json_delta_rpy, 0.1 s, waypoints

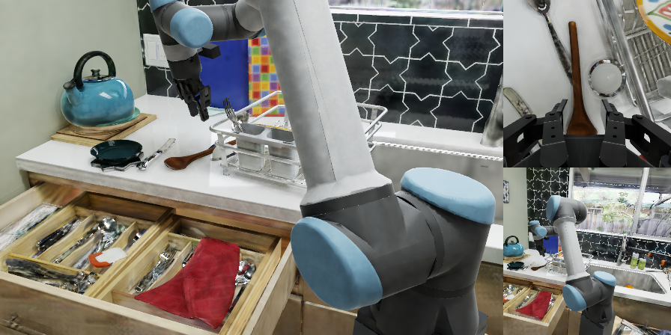R 701 -98 377, 1 -25 -97, -100 1 -1, 39. Camera -221 538 749, 68 -60 -43, -66 -75 0

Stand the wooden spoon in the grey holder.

{"arm": {"position": {"x": 18.2, "y": 12.3, "z": -61.2}, "rotation": {"roll": -0.1, "pitch": 0.6, "yaw": 4.7}}}
